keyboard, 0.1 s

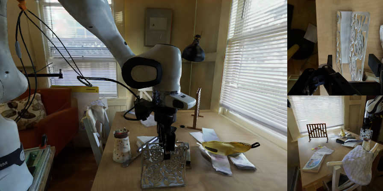R 71 292 437, 0 100 -1, -12 1 99, 64. Camera 424, 0 21 98, 100 -1 0

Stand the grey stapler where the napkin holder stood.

> r2 x1
